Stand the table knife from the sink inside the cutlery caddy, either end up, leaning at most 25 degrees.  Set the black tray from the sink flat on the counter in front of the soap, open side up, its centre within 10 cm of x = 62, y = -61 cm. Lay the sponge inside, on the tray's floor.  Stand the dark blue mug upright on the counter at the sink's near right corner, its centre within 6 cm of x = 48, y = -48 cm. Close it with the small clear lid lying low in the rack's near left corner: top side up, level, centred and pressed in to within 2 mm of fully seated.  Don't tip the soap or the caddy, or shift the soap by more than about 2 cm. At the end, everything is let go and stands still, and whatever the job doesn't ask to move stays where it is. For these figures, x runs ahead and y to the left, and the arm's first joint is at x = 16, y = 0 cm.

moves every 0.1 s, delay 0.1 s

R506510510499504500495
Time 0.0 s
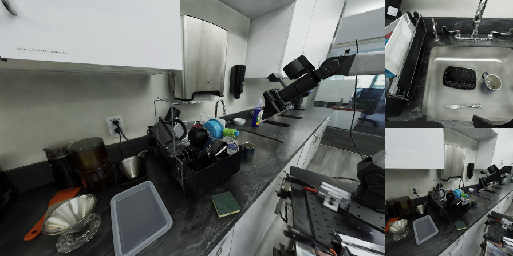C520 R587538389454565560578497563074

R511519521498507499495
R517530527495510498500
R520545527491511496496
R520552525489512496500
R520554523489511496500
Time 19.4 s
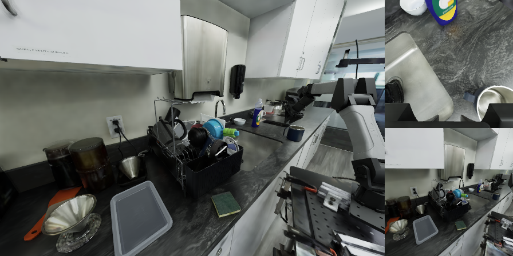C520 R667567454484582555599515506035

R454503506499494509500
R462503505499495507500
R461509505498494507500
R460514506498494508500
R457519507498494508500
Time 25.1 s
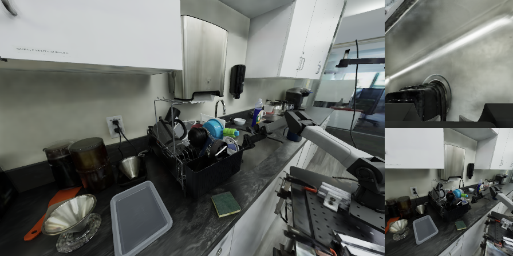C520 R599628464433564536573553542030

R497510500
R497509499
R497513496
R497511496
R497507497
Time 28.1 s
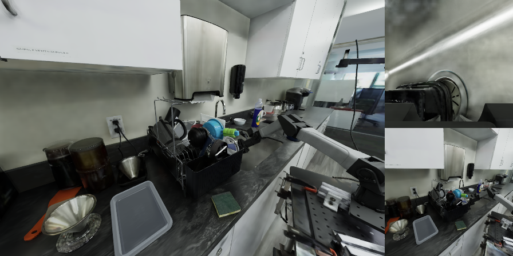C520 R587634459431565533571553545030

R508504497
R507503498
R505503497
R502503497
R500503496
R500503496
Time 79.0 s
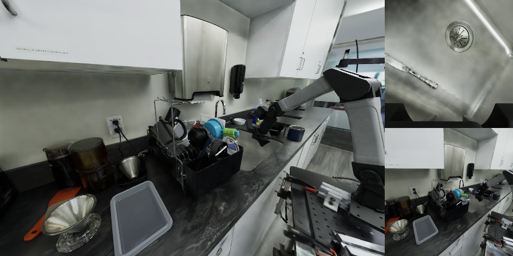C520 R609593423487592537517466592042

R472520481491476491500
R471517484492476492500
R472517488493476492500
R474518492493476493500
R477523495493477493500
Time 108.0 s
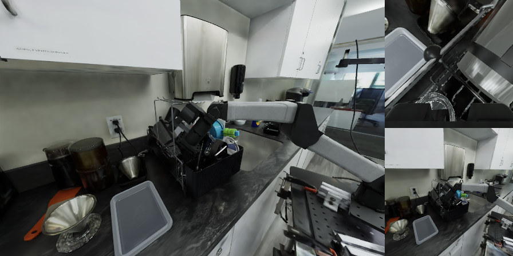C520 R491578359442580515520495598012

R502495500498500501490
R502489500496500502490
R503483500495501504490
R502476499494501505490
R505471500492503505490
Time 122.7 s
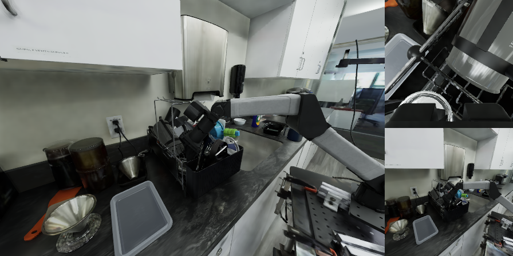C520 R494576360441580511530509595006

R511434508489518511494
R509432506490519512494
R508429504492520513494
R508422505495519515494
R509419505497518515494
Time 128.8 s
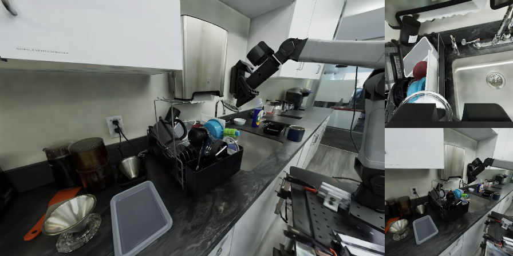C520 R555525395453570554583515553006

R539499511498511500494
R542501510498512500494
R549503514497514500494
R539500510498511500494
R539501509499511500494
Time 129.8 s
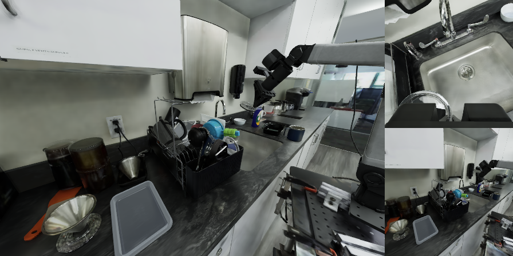C520 R581529408470574561595515528006

R548503512499514500494
R538501508499511500494
R536501507499510500494
R538502508499511500494
R547504511499513500494
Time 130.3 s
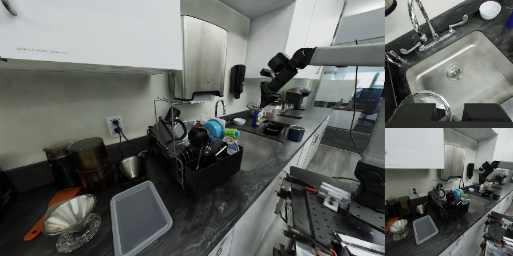C520 R595531414480575563598514514006

R537504506499510500494
R535505505499510500494
R537505506499511500494
R545507509498513500494
R536506505498510500494
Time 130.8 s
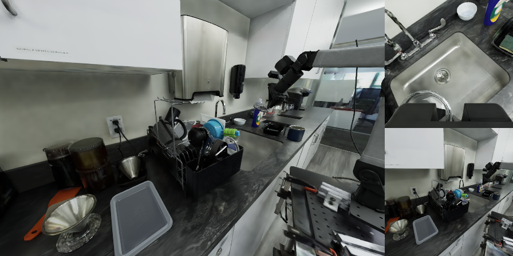C520 R609533420490576564599514500006

R535509504498510499494
R537512505497510499494
R545516507496513499494
R536515505496510499494
R535518504496510499494
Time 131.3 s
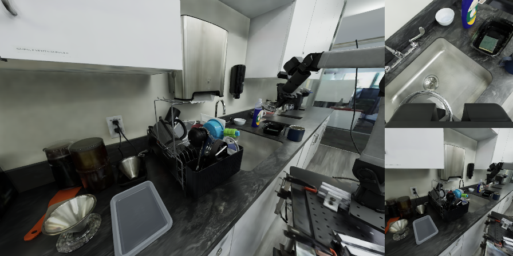C520 R624534424499576565598514486006

R537520503495511499494
R546522504495513498494
R536519502495510498494
R536520500495510498494
R539520500496511499494
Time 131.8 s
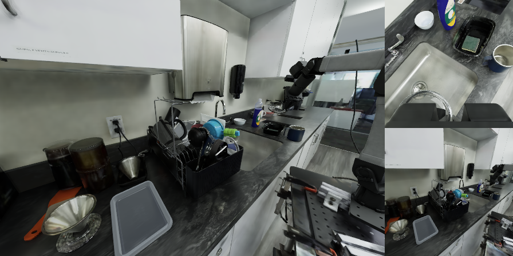C520 R637538427508577563596512473006

R547522501496514499494
R538520498495511499494
R536521498495511498494
R538521499495511499494
R546523499495513499494
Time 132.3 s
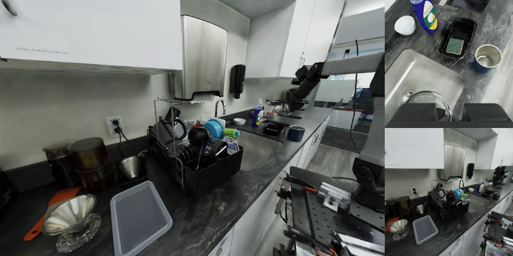C520 R650542430516578560592511461006

R538520497495511499494
R537518498496511498494
R538516499496512499494
R546518500496514499494
R538513500497512499494
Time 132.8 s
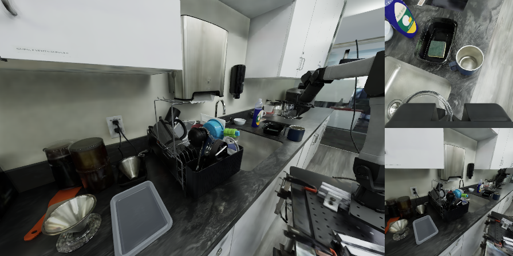C520 R662548431523580555587509451006

R538507502500512498494
R540502506501512498494
R546503506501514498494
R538504502500512498494
R531508501500509498494
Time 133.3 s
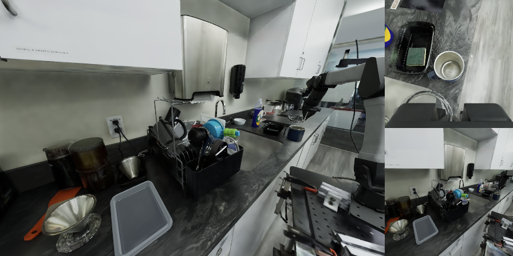C520 R678555432532582547578505438006

R526507503501506499494
R526507503501506499494
R523506501500505499494
R519505501501504499494
R516502502
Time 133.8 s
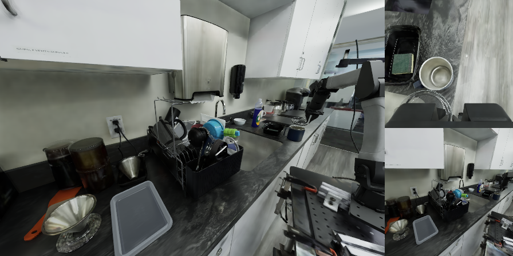C520 R686560434535583544574504433006

R516502500
R515505498
R514507498
R513507498
R513508498
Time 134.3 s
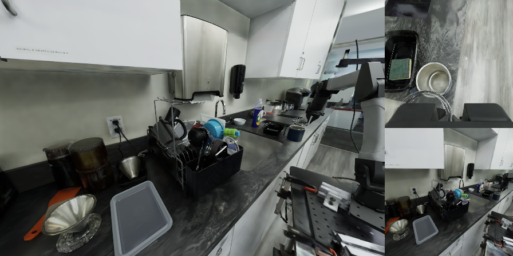C520 R689562435536581546573505432006

R511506497
R509505496
R506502496
R506501496
R506501496
R506501496
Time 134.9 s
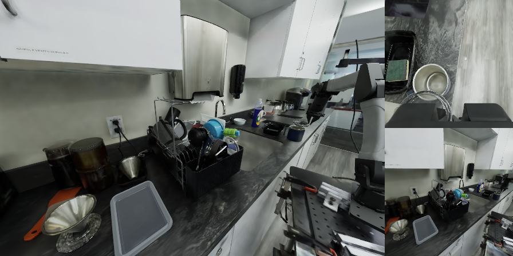C520 R690563436537581545573505432006

R505501497
R502501498
hold
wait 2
R503503507498500501494
R507504516497500501494
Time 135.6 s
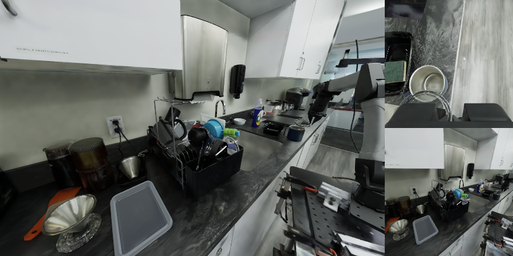C520 R692563435537582544573504431006

R511504524497500501494
R512502526498500501494
R513499525499500501494
R512497523500500500494
R510497518500501500494
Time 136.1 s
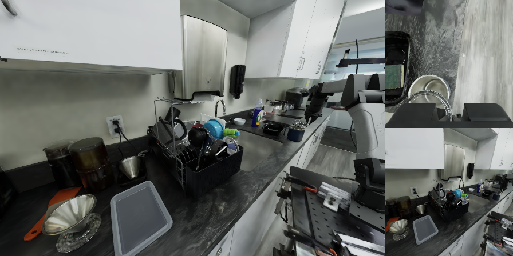C520 R696567443535585539573502431006

R507500514
R506502511
R505503509
R503502505
R503502504
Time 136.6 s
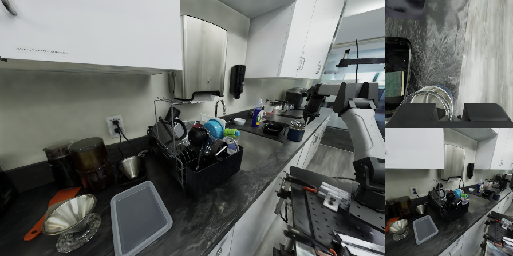C520 R698569449535585539573502431006

R503503504
R503504505
R503506506
R503503505
R503500504
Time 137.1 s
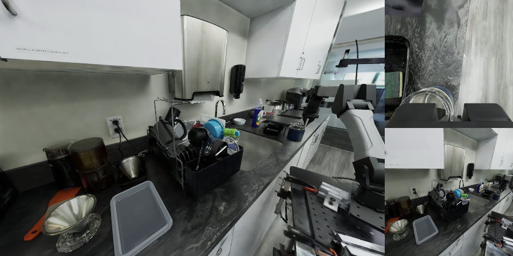C520 R699571449535586538573501431006

R502498503
R502498503
R502498503
R502498503
R502498502
R501498502
R501498501
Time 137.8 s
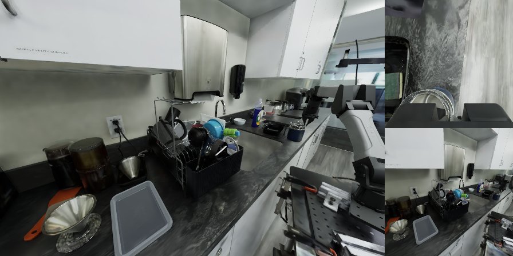C520 R699571450535586538573501431006

hold
hold
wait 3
R500503500499500501494
R500506499498500501494
R500508498497500501494
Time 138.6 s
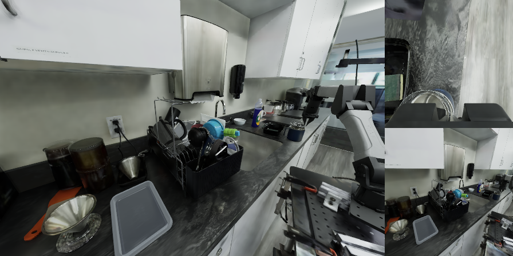C520 R699571451535585539572502431006

R499511495496500501494
R498511495496500501494
R498510494495500502494
R498512494495500502494
R498513495496500502494
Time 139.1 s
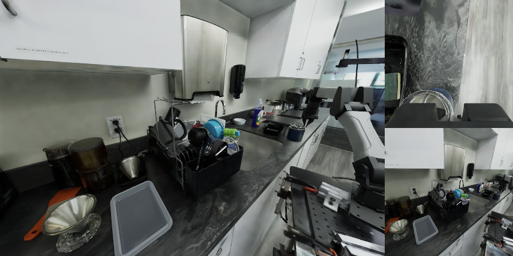C520 R699573450534587536572501431006

R498512496497500501494
R498511495497500501494
R498514495496500501494
R497517493495500502494
R497519493494500502494
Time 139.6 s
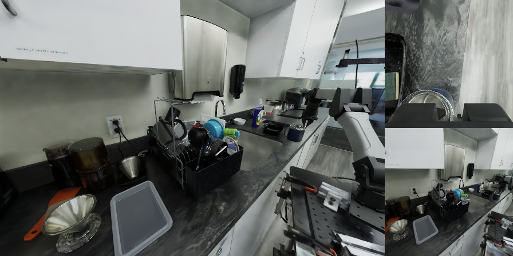C520 R699575450534587536572501431006

R497521493494500502494
R497520493494500502494
R500500500500500500494
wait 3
R499501497499500501494
R498501495498500501494
R497502494497500501494
R497502492496500501494
R497505493497500501494
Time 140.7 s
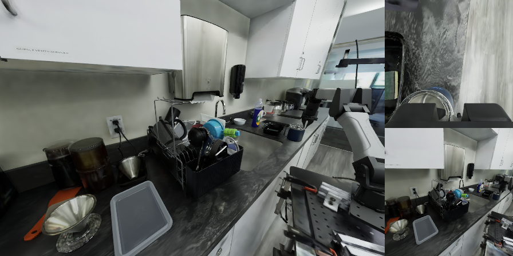C520 R699575450533588535572500431006

R498507496
R498511495497500501494
R497514492495500502494
R497516492494500502494
R497519492494500502494
R497518492494500502494
R497518492494500502494
R497518492494500502494
R497518492494500502494
R497518492494500502494
R497518492494500502494
R500500500500500500494
R500500500
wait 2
R500499499500500500514
R500497499500500500514
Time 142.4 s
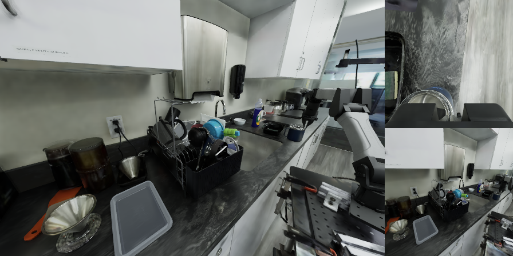C520 R699575450533588535572500431006

R499485499502500499513
R500472498504500498500
R498465502506496497500
R496459505508492495500
R492458510509484494500
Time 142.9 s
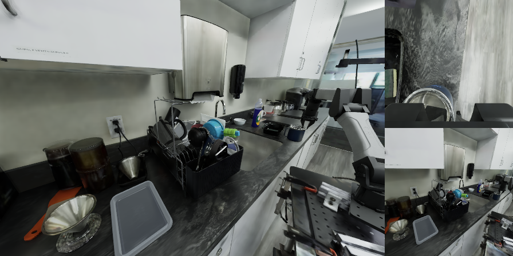C520 R699576449532588534572500431020

R487458513509478493500
R482462513507474493500
R480466513506472493500
R480475511505474494500
R480480510505477495500
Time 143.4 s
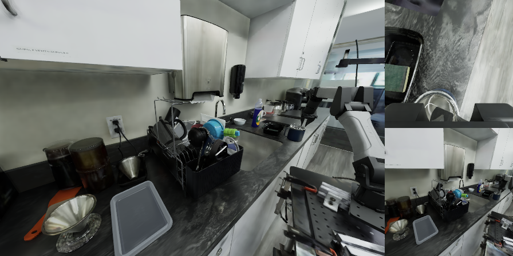C520 R698572454528585546586499449020

R482479506504484496500
R486479503504489497500
R490477503505493497500
R491479502505495497500
R491479502505496497500
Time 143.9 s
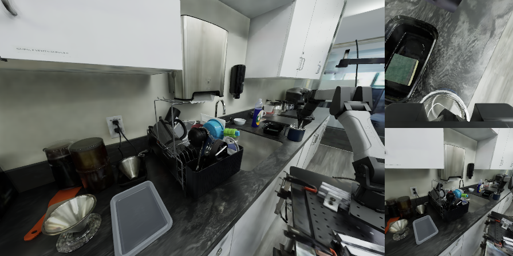C520 R695576455522585549592499461020

R491479501505496497500
R491482501505496497500
R491482501504496498500
R491482501503496498500
R491481501503497498500
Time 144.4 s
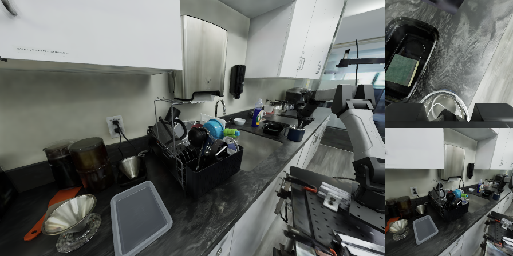C520 R695576456522583551592499462020

R491481501503497498500
R491481501503497498500
R491481501503497498500
R492482501503497498500
R494483502503498498500
R499486502503499499500
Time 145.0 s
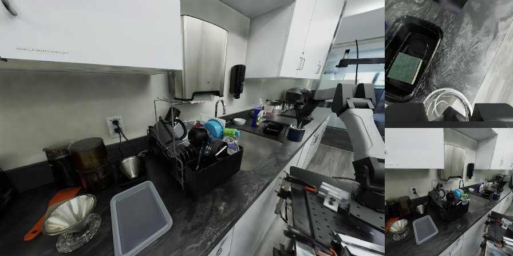C520 R693575455521583551593498464020

R502491501
R503498500
R503500500
R502500500
hold
R500503501
R500506502
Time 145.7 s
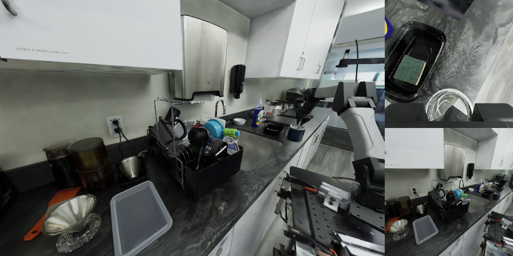C520 R692572456522582554594498465020

R500508501
R499512498
R498515497
R498513496
R499510497
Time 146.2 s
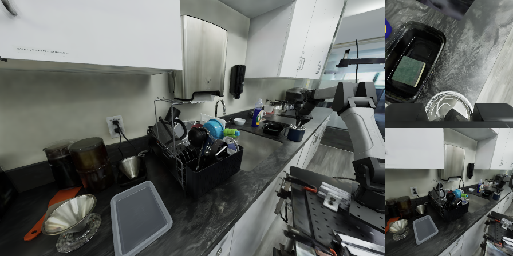C520 R693574457522581554594498465020

R499510496
R499508496
R498508495
R498510494
R498511494
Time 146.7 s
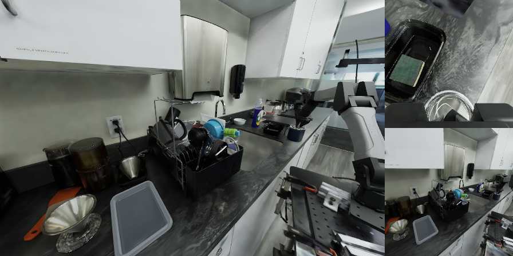C520 R693576457522581555594498465020

R498514494
R498516493497500501500
R498517492497500501500
R497520492496500501500
R497523491495500501500
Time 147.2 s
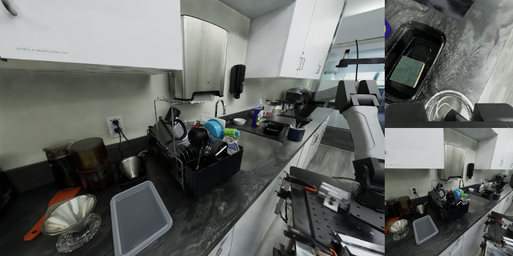C520 R693576457523579557594498465020

R497524491495500502500
R497526490494500502500
R497529489494500502500
R496530489494500502500
R496532488493500502500
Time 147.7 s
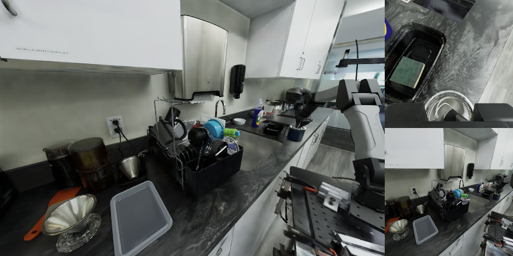C520 R693577457523577559594498465020

R496534488492500503500
R496533488492500503500
R496533488492500503500
R496533488492500503500
R496533488492500503500
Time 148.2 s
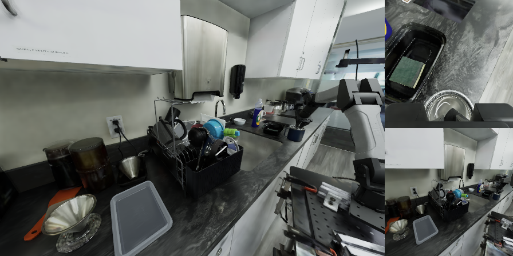C520 R692577457524577560594498465020

R496534488492500503500
R496533488492500503500
R495533488491500503500
R495533488491500503500
R496533488491500503500
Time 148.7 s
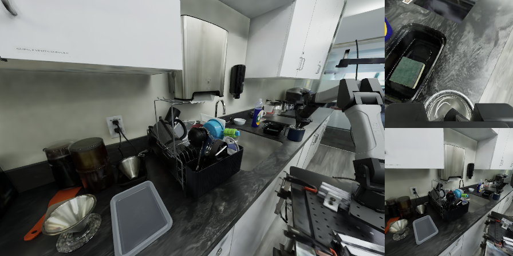C520 R692577457524576560594498465020

R497532488491500503500
R499521495491500503500
R501509502492500503500
R502493507494500502500
R504478511
R504463513
R505453515503501499500
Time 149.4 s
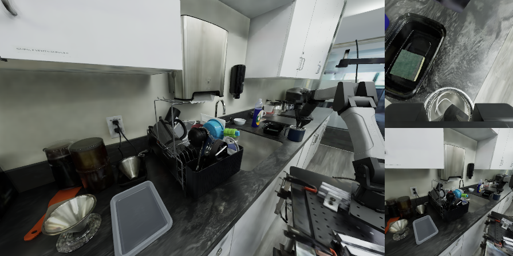C520 R692574455521583551594498466020

R502453503504501499512
R498460492504501498512
R491463474501501500523
R487452462501501500517
R491455473504501499507
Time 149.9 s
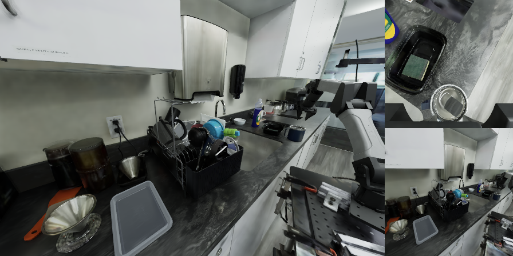C520 R691561453521583551594498466042

R496467488505501498500
R499487497
R500502500
R501504500
R501502501
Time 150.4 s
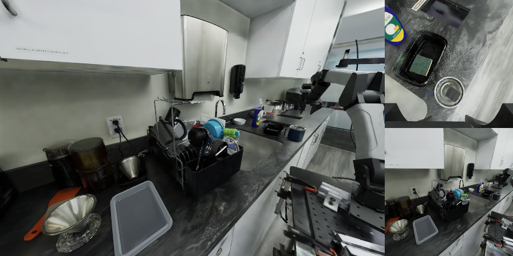C520 R689548446522581554594498466050

R501502500
R501502500
hold
hold
hold
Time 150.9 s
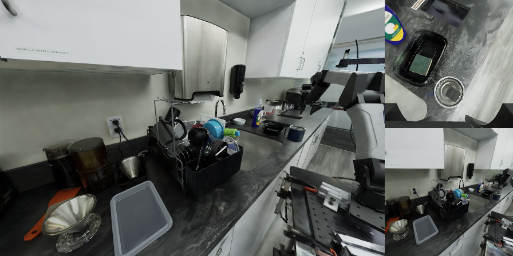C520 R689549446522581554594498466050

hold
hold
hold
hold
hold
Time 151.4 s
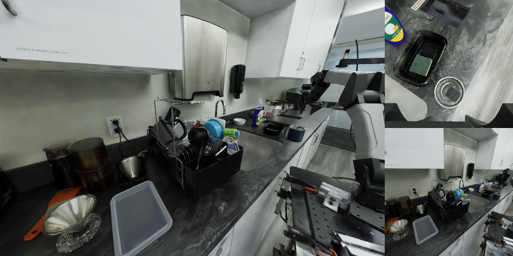C520 R689549446522581554594498465050

hold
hold
hold
hold
hold
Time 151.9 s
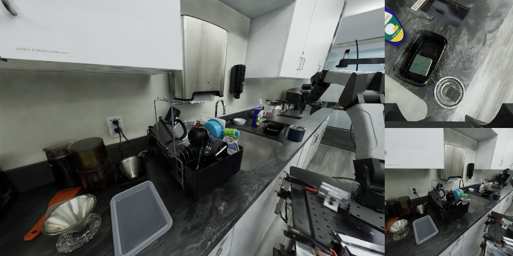C520 R689549446522581554594498465050

done
